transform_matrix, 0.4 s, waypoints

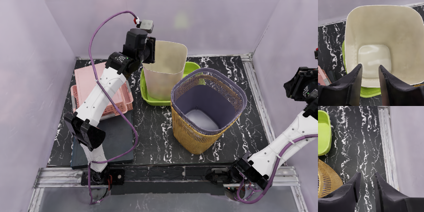R 214 -412 420, 90 -8 -42, -8 -100 0, 22. L 446 72 348, 86 -27 -43, -27 -96 7, 27. Camera -181 25 951, 51 1 -86, -1 -100 -2
right matrix: 0.423 -0.081 0.902 0.214 -0.031 -0.997 -0.075 -0.412 0.905 0.003 -0.424 0.420; gripper: 0.022
left matrix: 0.437 -0.267 0.859 0.446 -0.053 -0.961 -0.272 0.072 0.898 0.073 -0.434 0.348; gripper: 0.027

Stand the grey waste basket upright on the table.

right matrix: 0.422 -0.081 0.903 0.214 -0.030 -0.997 -0.075 -0.412 0.906 0.004 -0.423 0.421
left matrix: 0.376 -0.705 0.601 0.307 -0.173 -0.691 -0.702 -0.054 0.910 0.160 -0.382 0.391; gripper: 0.028
